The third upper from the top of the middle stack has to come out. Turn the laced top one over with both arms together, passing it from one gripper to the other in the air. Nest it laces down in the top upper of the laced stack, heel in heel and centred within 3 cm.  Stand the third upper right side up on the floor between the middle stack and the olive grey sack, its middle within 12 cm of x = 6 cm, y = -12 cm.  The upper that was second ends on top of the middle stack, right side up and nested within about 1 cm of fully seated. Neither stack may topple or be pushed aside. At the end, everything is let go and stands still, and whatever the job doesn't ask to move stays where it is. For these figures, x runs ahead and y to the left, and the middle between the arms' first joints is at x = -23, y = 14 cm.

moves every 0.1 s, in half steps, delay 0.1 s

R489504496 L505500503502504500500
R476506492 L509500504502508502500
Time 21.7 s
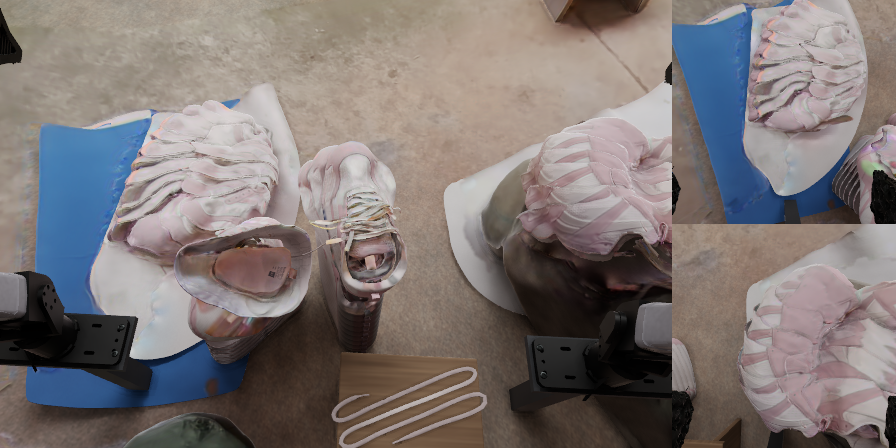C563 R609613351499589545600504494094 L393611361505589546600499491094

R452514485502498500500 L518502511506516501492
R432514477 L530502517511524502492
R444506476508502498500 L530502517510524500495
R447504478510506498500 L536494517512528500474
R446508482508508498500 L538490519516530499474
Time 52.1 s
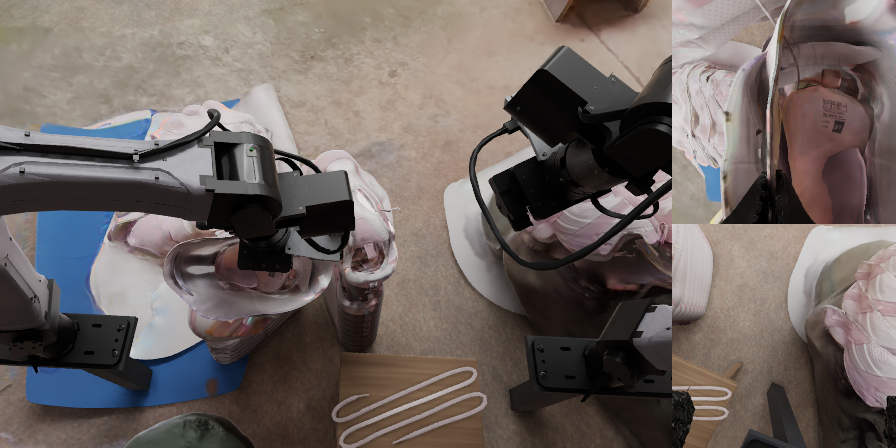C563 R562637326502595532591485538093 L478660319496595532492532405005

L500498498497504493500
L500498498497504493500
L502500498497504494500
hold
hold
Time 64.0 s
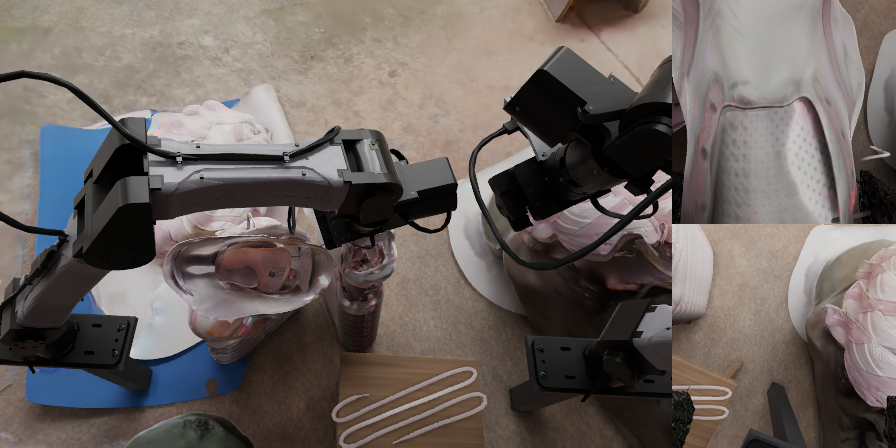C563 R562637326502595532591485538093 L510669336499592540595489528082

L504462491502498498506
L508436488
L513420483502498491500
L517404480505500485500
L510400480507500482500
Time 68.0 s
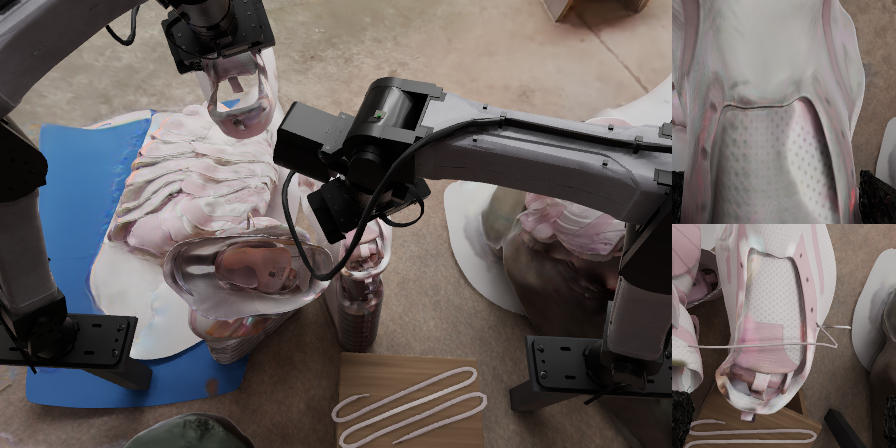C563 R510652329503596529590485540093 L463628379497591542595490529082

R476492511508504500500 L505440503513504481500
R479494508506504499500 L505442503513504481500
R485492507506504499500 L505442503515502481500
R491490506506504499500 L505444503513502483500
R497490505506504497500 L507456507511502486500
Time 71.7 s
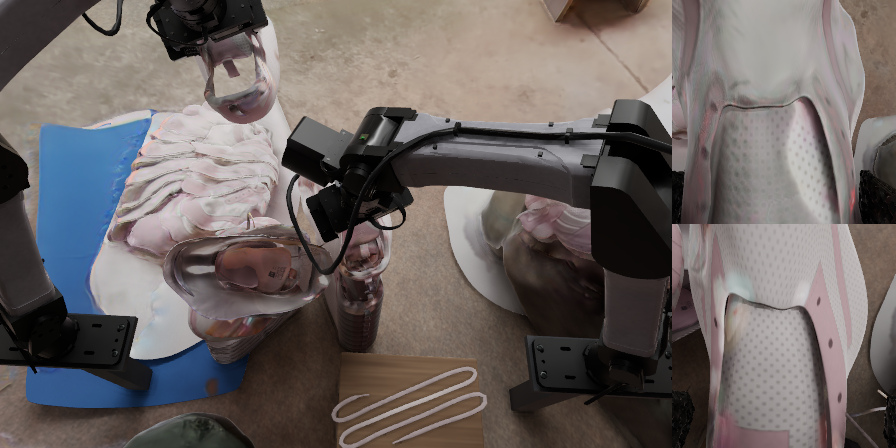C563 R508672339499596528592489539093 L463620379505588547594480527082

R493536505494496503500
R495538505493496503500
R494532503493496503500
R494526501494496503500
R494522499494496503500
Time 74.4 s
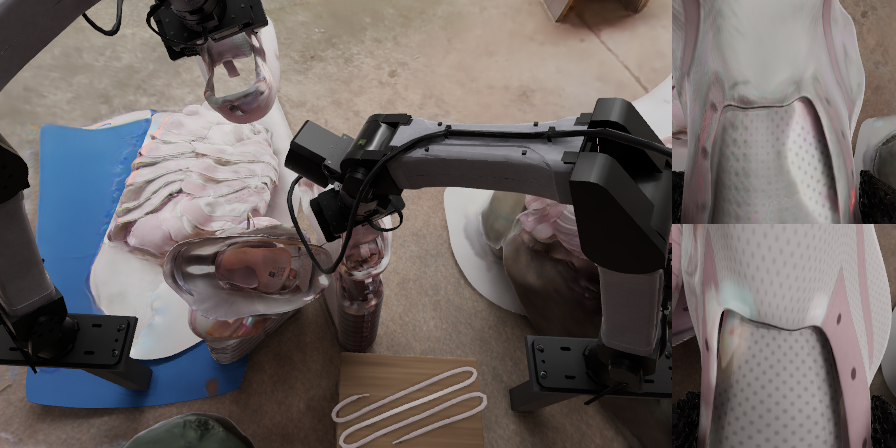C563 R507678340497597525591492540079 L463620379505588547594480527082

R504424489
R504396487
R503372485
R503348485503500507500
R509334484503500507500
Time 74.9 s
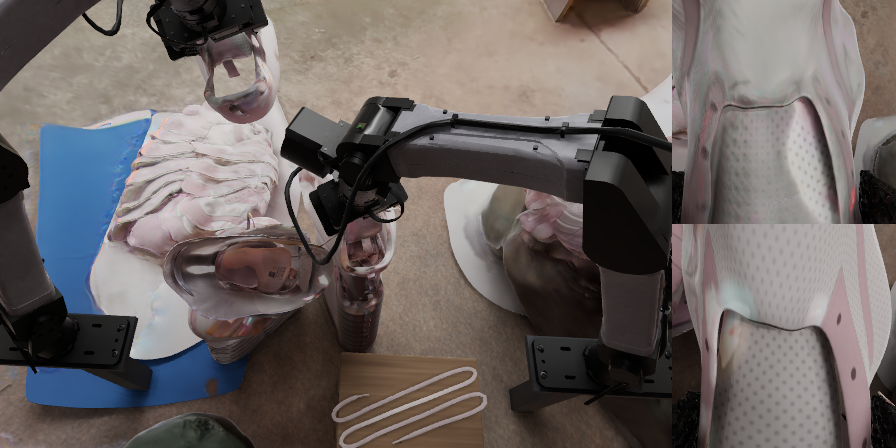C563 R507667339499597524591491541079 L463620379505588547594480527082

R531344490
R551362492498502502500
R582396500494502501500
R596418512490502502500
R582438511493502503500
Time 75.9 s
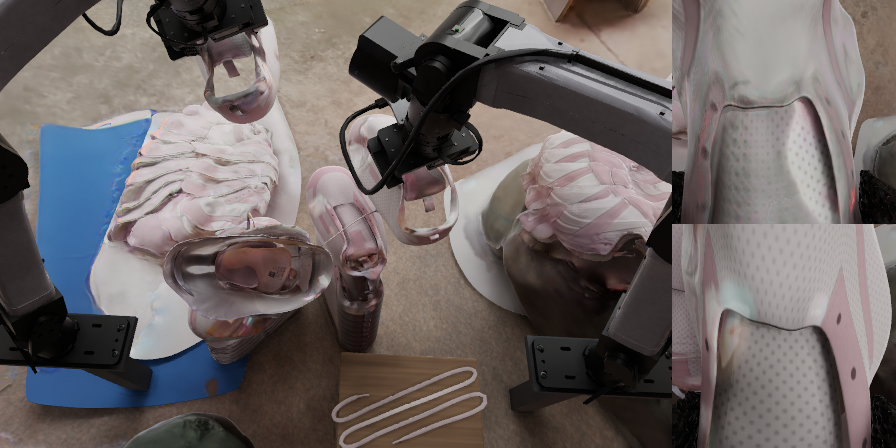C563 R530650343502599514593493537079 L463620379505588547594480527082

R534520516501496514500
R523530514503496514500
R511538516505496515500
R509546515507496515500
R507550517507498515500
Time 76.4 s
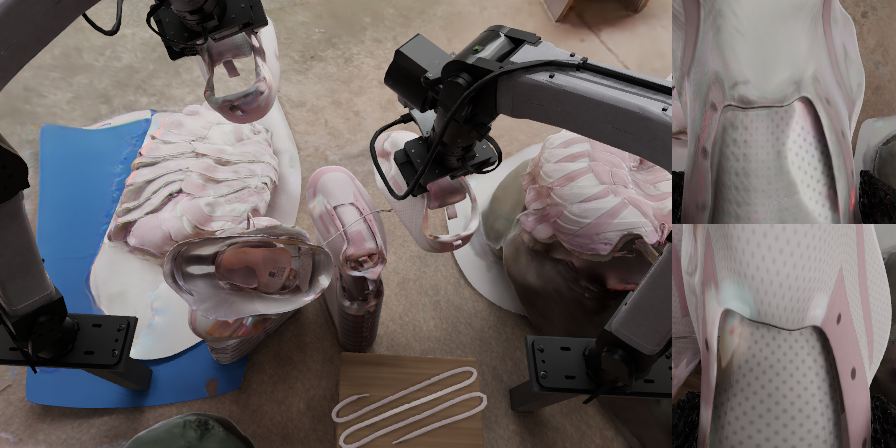C563 R539664344503600508592495538079 L463620379505588547594480527082

R504550520509498515500
R500552522509498517500
R501558524509498515500
R501564524507498513500
R501570524506498511500
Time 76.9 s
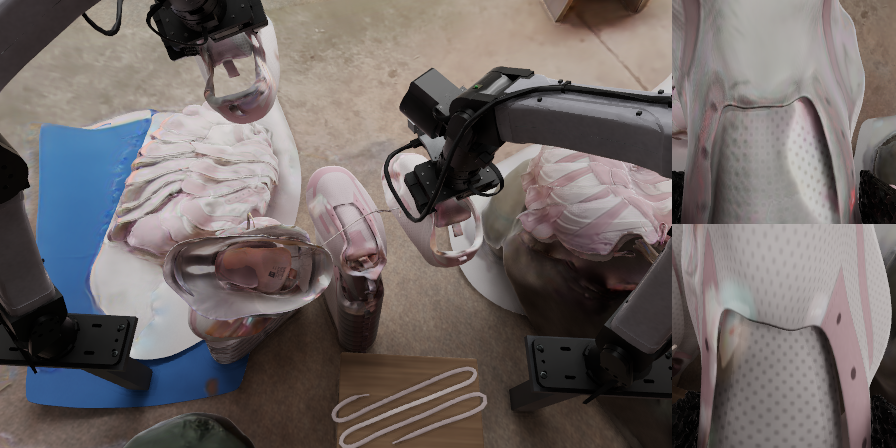C563 R543678345500600507593497538079 L463620379505588547594480527082

R500580522504498509500
R501584518504500509500
R500582520504500509500
R500580520504500509500
R498580523504498509500
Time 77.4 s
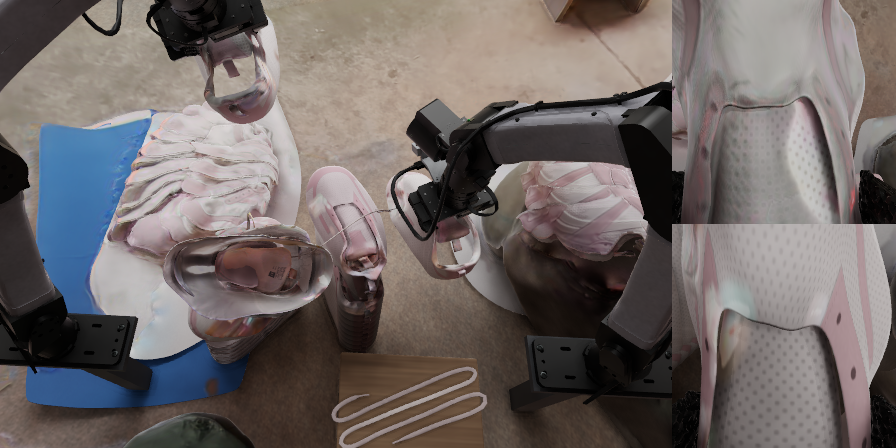C563 R547696346500600505593498537079 L463620379505588547594480527082

R500582520504498509500
R500582518504498509500
R501584518504500509500
R502582520504500509500
R502582520503500507500
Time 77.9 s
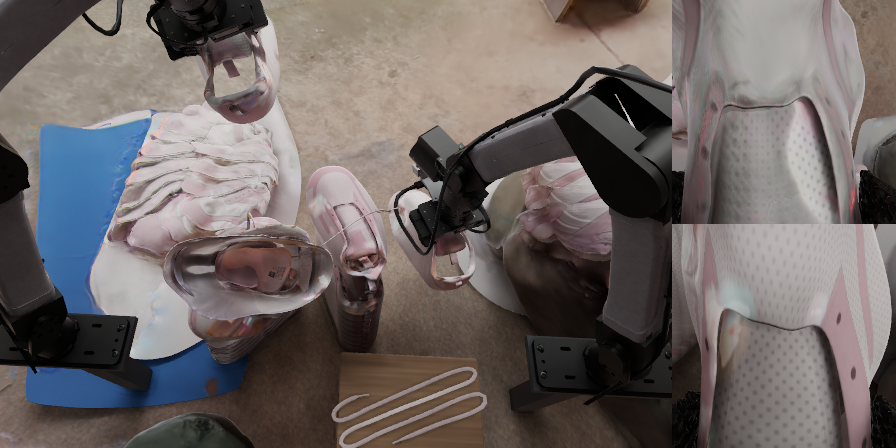C563 R550714348500600503593499537079 L463620379505588547594480527082

R502582520503500507500
R501582518503498507500
R501582518503498507500
R500580520504498509500
R497578525506500509500
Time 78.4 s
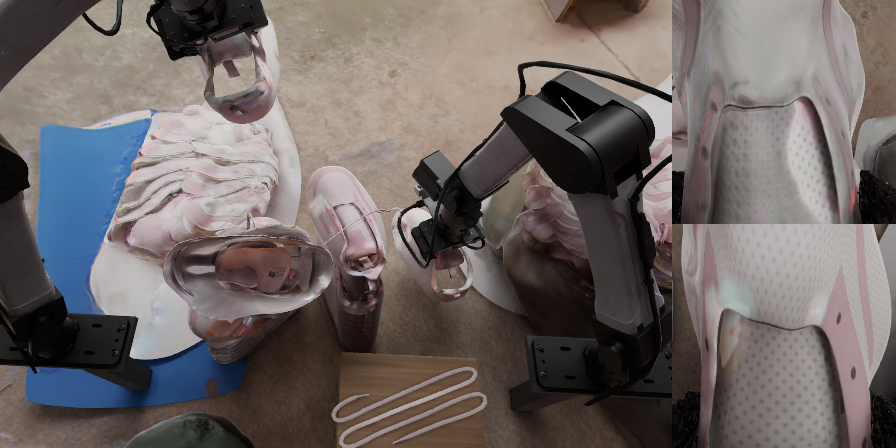C563 R554733347501600501593499537079 L463620379505588547594480527082

R492576532506500511500
R489574537508500511500
R487562537508500511500
R488554531508498509500
R485544527506498509500
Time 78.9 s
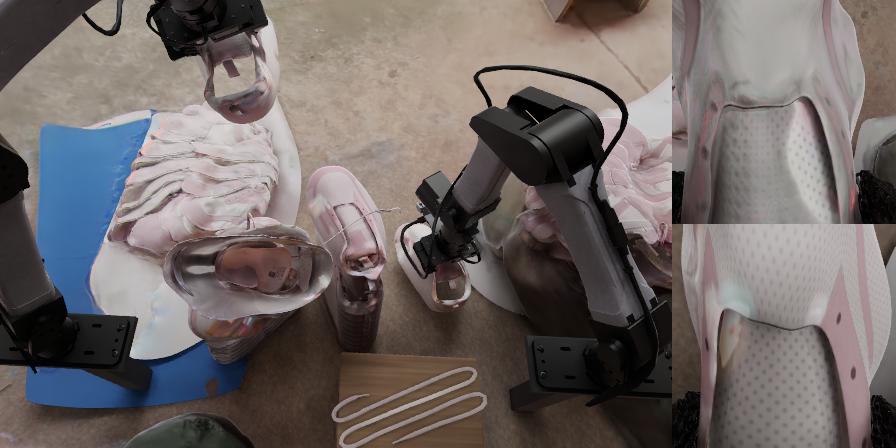C563 R556749348500600500593500536079 L463620379505588547594480527082

R487538525506498509500
R486528523505500507500
R487522519505500507500
R487520517503500506500
R487518517503500506500
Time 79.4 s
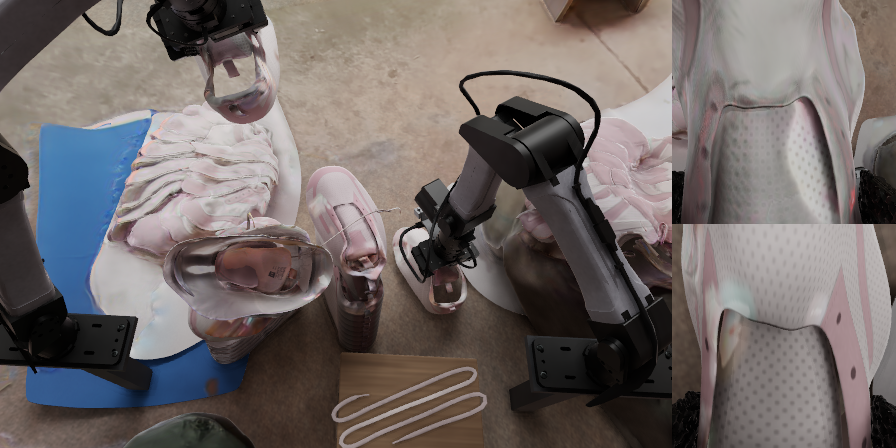C563 R556756350499600501593500536079 L463620379505588547594480527082

R489518514503500506500
R490516512503500506500
R490516512503500506500
R491512514503500506500
R489506514503500506500
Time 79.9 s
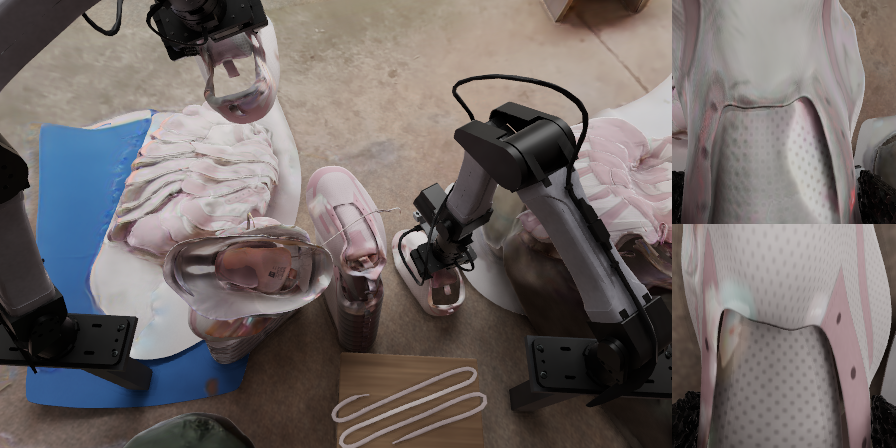C563 R556759350499600501593500537079 L463620379505588547594480527082

R489504514503500506500
R489502514503500506500
R490502512503500506500
R490500512
R490500510
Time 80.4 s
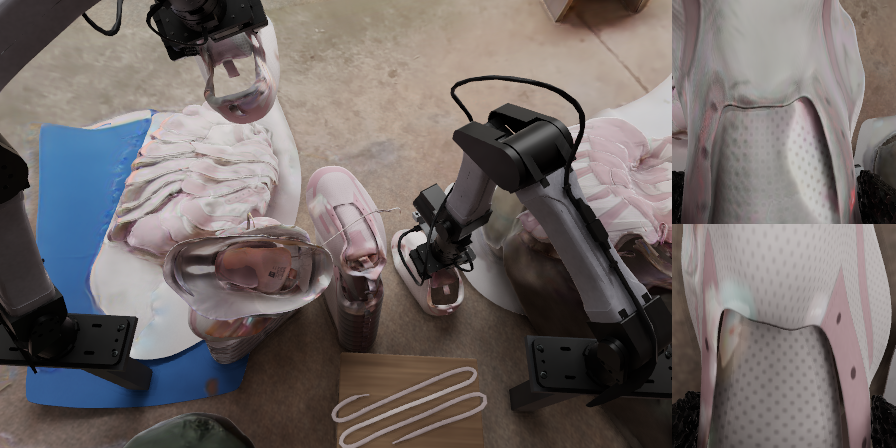C563 R555760350499600502593501537079 L463620379505588547594480527082

R492500510501500504515
R495500507501500504515
R498500502500500502510
hold
R501502496
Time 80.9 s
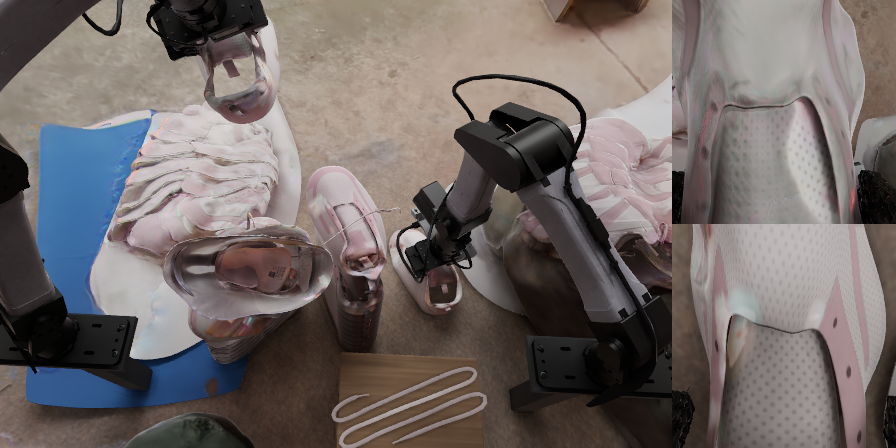C563 R554760352496600503593502536093 L463620379505588547594480527082

R501502496
R501502496
R501500496
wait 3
R502494498
R502486498
R502466498
R499446496
R492416502
R482390514
R479396516507500503500
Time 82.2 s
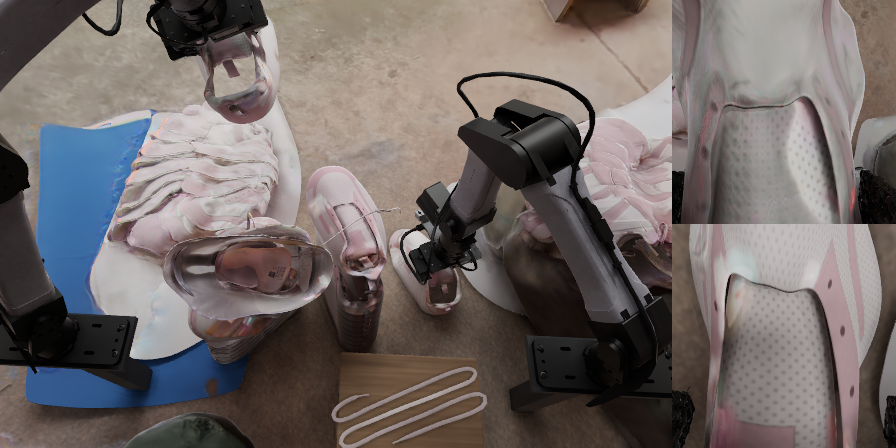C563 R555753350497600502593502536093 L463620379505588547594480527082

R481398506
R486404491
R490398482
R487390486499502496500
R488388488
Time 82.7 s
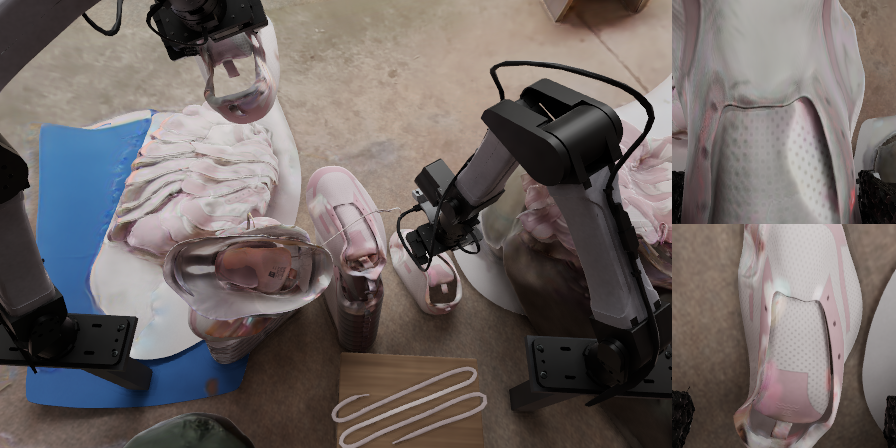C563 R551736352495600505592503539093 L463620379505588547594480527082

R489390484501504496500
R499422482499506496500
R502422479499506494500
R504418479499506494500
R500400480499506494500
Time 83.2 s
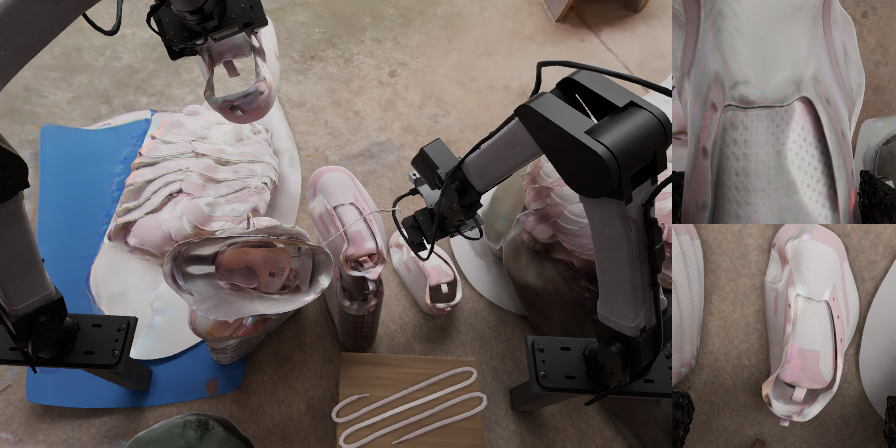C563 R547721351494600506592504540093 L463620379505588547594480527082

R500416488501506496500
R500416488501506494500
R500414488501506494500
R494396491503506493500
R491406504507506497500
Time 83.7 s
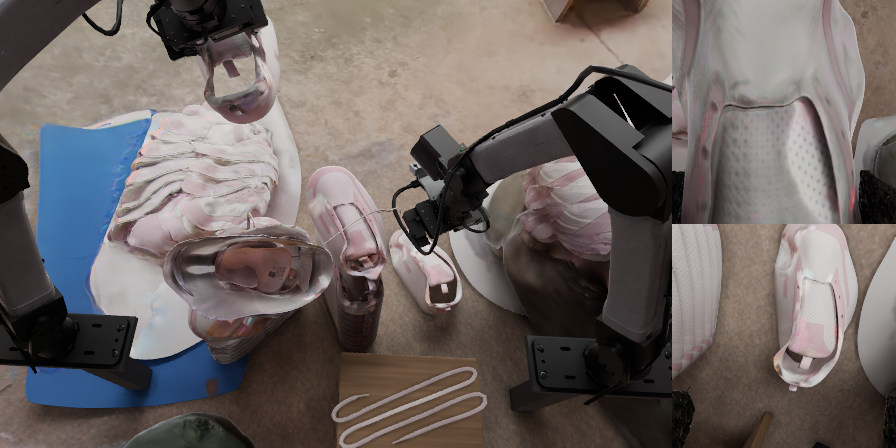C563 R546708348494600504592504540093 L463620379505588547594480527082

R489402508509506496500 L507502497
R496402501507506495500 L513504491
R495390497507506495500 L518504488498498498500
R494404501507506497500 L516504489
R494402501509506496500 L531508480
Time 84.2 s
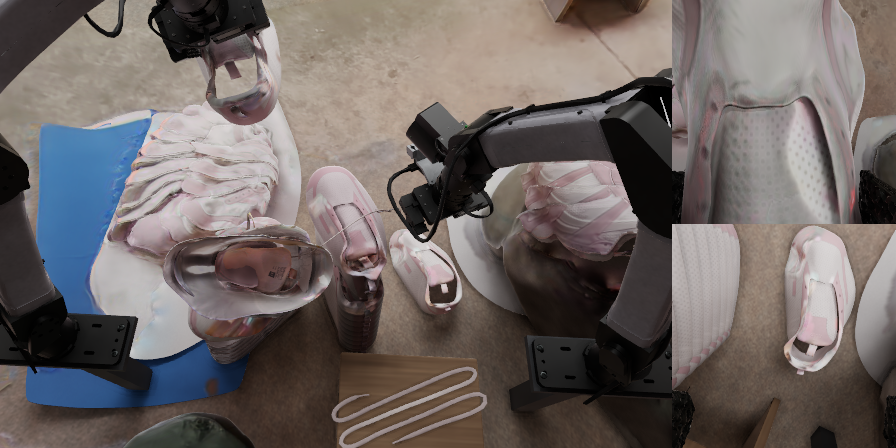C563 R542693348493599507591504541093 L465621378505588546594480527082

R497402496507506495500 L544508473499498496500
R495388495507506495500 L556508465499498494500
R496404499509506496500 L542504475499498494500
R502404498509506496500 L546506473498494492500
R508406490507506495500 L553508467498494492500
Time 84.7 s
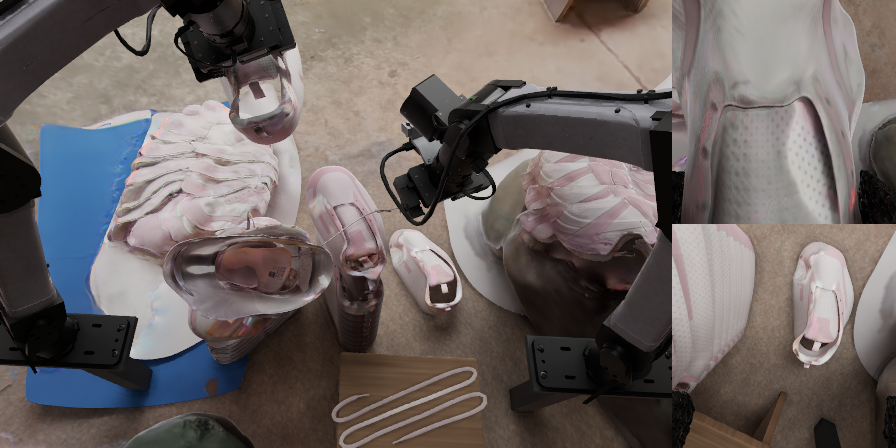C563 R539680348493599508591504541093 L473623372507589545594480526082

R506392491509506494500 L567510458498494492500
R505402493512506498500 L558508464498496492500
R517404491512506498500 L554512461497494494500
R533408483509506496500 L551514459497492494500
R539402482509506496500 L560518454497492493500
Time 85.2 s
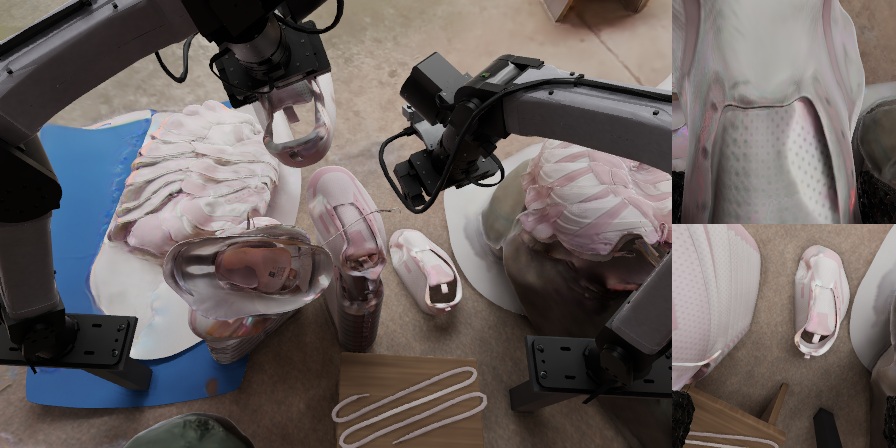C563 R539669345493599509591503541093 L485626364510590543593477527082

R533412490512506498500 L546516463497494494500
R547414489512506498500 L546520456497494496500
R560418484512506498500 L546520454497494494500
R573412480512506498500 L553524447495494495500
R564424483512504498500 L541520457495494497500
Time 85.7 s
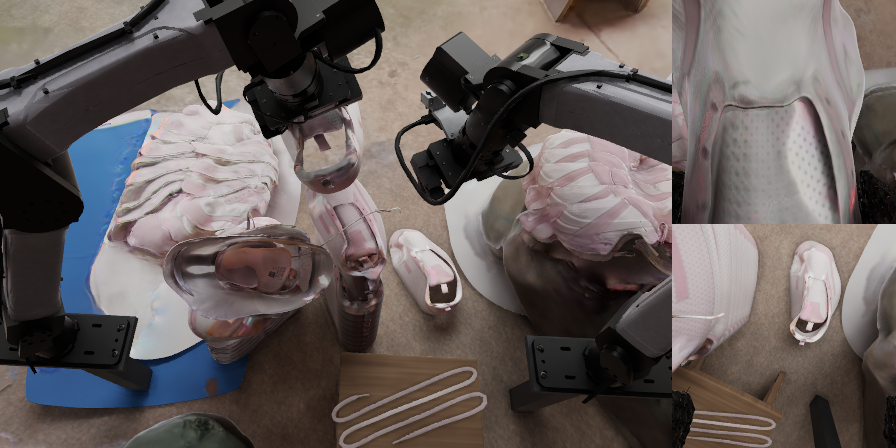C563 R544656343492599512592503540093 L495631354512591541593475528082

R568430481509502496500 L542524455495494497500
R573434478509500494500 L541528451495494497500
R582426474509500496500 L546534442493494497500
R567434477509500496500 L536526456496496499500
R564436475509498496500 L535538461494496501500
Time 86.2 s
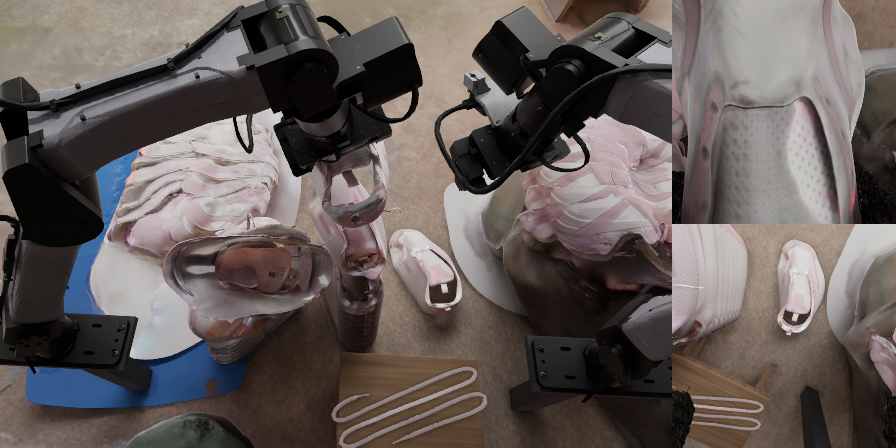C563 R555646340491598515592503538093 L504637343512592538592476529082

R564438473507498497500 L532548463493494503500
R561438478510498498500 L528546468493494505500
R551438480510498500500 L520562478492496510500
R539446480510498500500 L512574479491498514500
R529458484508498498500 L504562487492498512500
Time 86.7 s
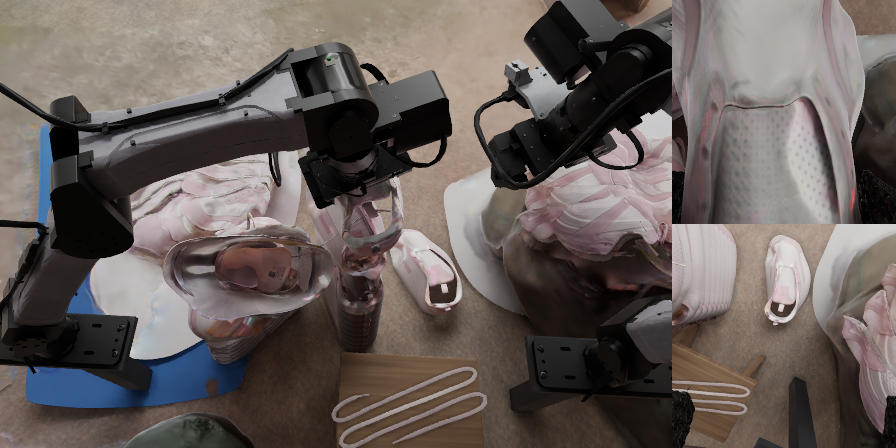C563 R564640337492598516592501539093 L509646339508593535593481531082

R522466488506498499500 L500576492490498512500
R517468491506500501500 L499586494490498512500
R515470493508500500500 L501572496492498510500
R513472493508500500500 L504574499493498505500
R511472494508502500500 L504568501
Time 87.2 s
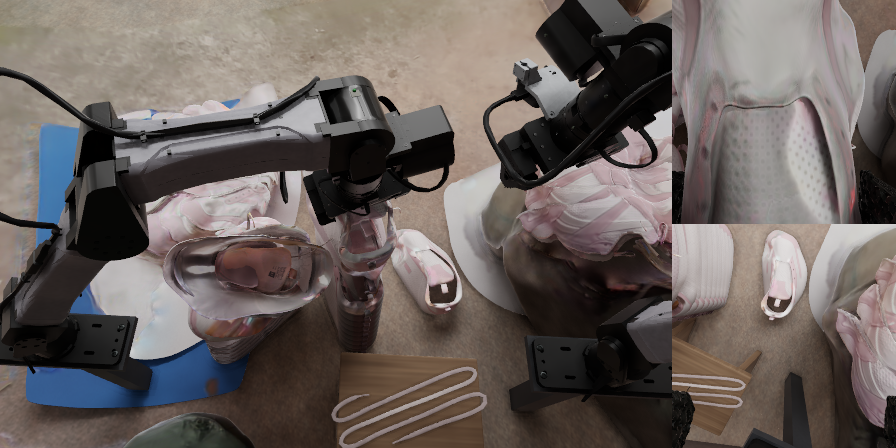C563 R565639336493599515592501540093 L508658338500594533594488532082

R511472494509502502500 L500558500
R509474496509502502500 L504546501
R509484496506502501500 L507536505497500494500
R506494499 L503532506497500494500
R504502501 L501526506
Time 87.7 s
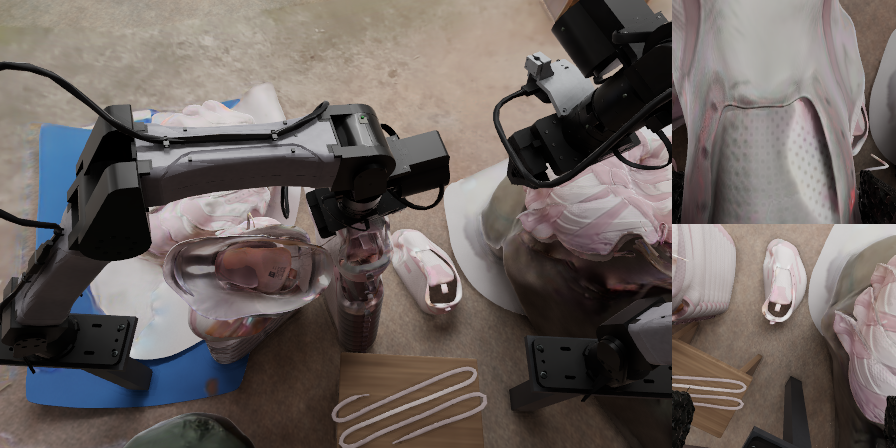C563 R566635335491598519592501540093 L508668338499595532594490532082

R503502504 L502518508
R503502504 L503514507497500494500
R501502504 L499516506
L496514503
L496512503
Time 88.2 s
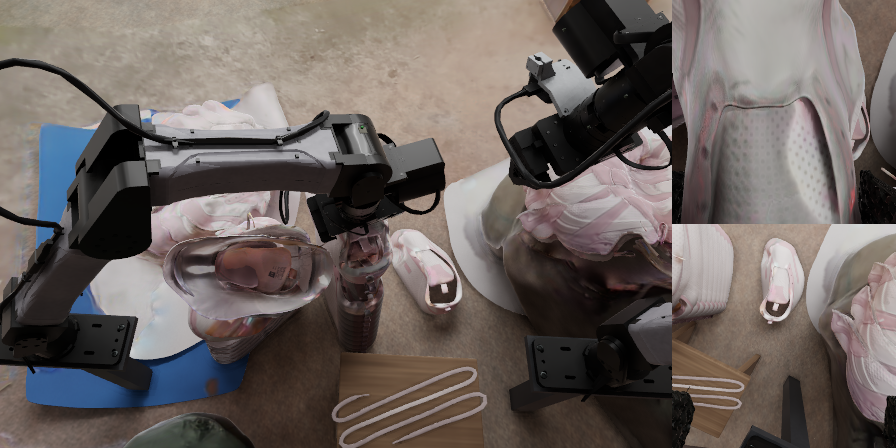C563 R566635335492598519592500539093 L508672339499595532594489533082

L499508504
L498506502
L498504500
hold
hold
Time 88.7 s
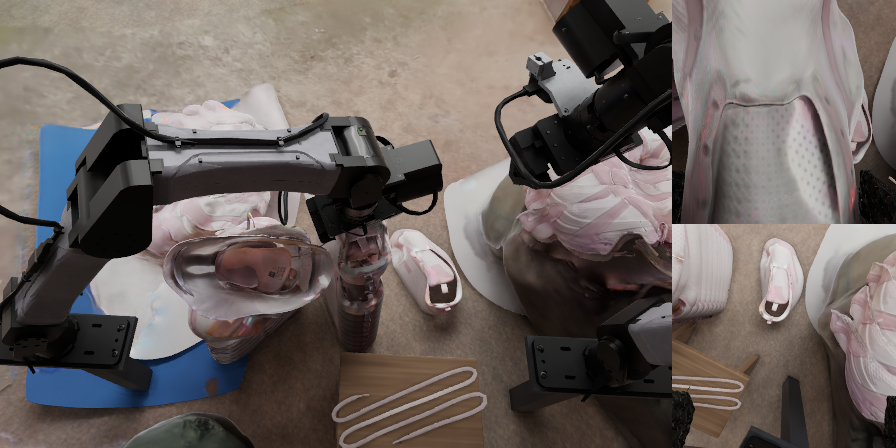C563 R566635335492598519592500539093 L508673340499595533594489533082

hold
L498502498496502499514
L500500498496502499513
L499498496496502499509
L498494498
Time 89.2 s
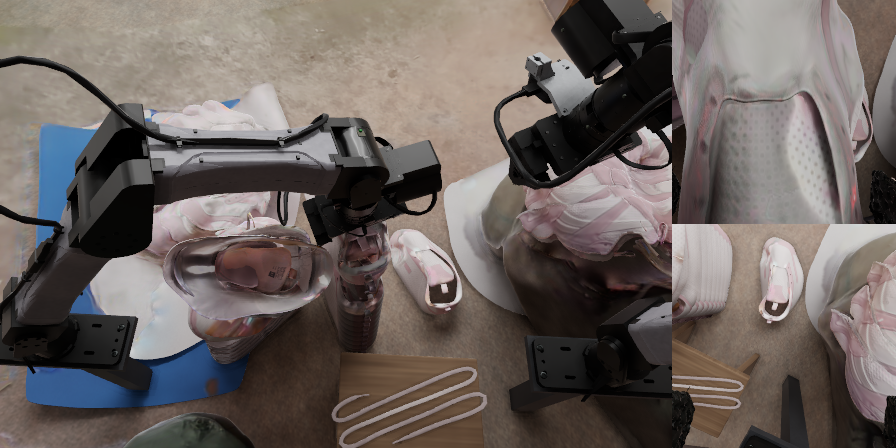C563 R566636335492598519592500539093 L508674340500595531594489532093

L498494500
L498492502
L500484498
L499478496
L500460490
L499442484
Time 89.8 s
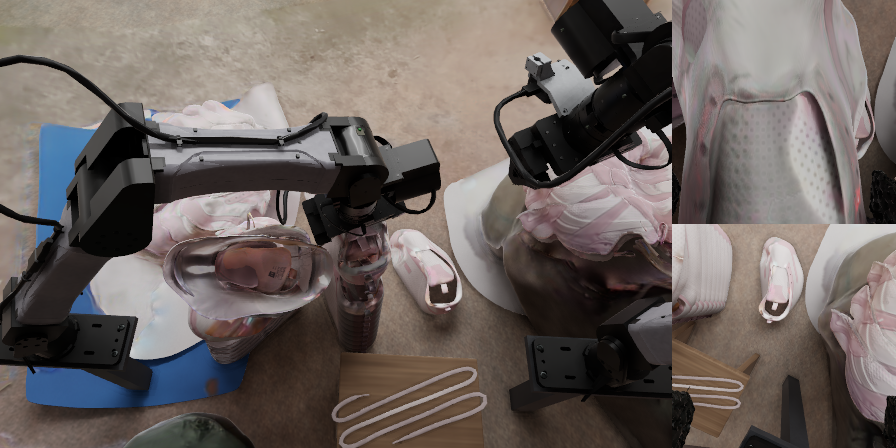C563 R566636335492598519592500539093 L507674340500595530594490532093

L495416483
L488400482
L467392496
L446394506
L422400529500498502500
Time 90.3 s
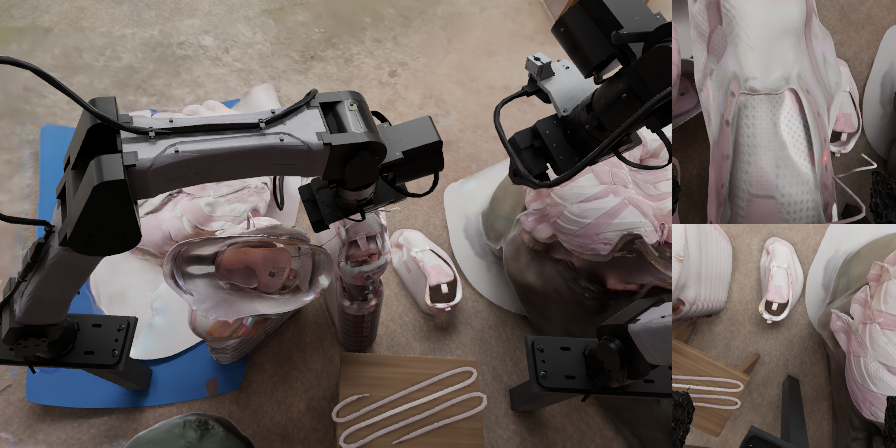C563 R566636335492598519592500539093 L506660339502595531594487532093

L406404549
L399418558
L402436552500502508500
L428460530498506509500
L449478512498506509500
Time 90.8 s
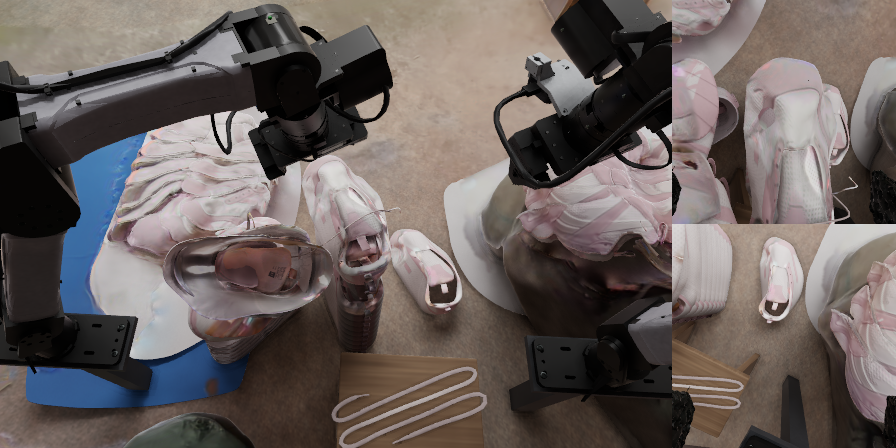C563 R566636335492598519592500539093 L490643352504594533592484535093

L471490499497506507500
L482496491497504507500
L486498491497504507500
L488496492497502505500
L488496492
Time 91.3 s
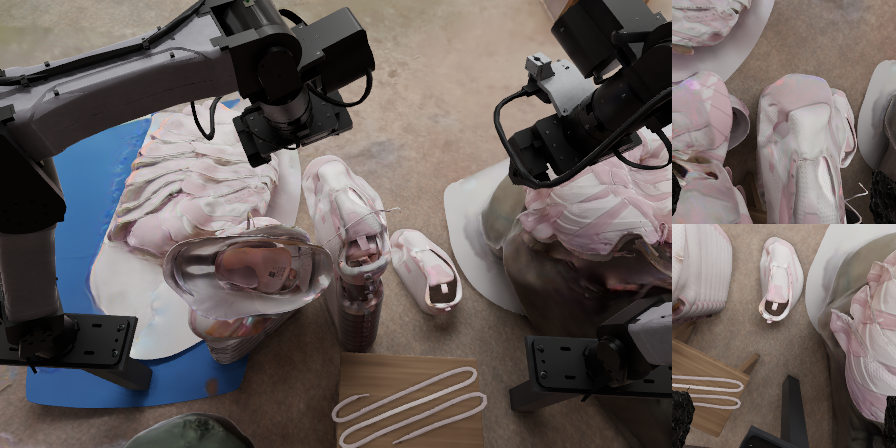C563 R566636335492598519592500539093 L488642352503595532593485533093

L489496494
L491496494
L493494497
L496494499
L500496500
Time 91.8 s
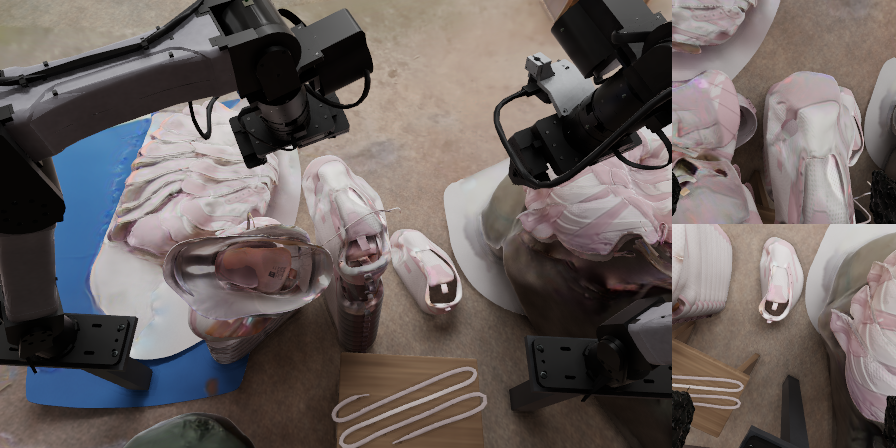C563 R566636335492598519592500539093 L486642352502595531594488533093

hold
hold
hold
hold
hold
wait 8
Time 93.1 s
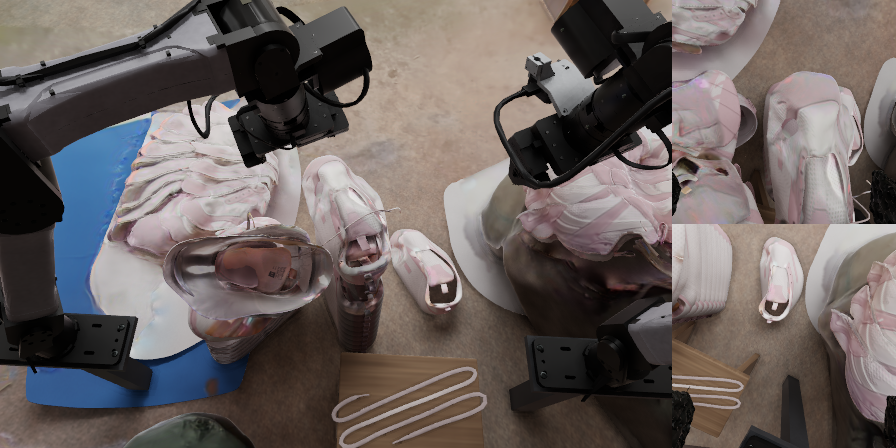C563 R566636335492598519592500539093 L486642352502595531594487533093

done
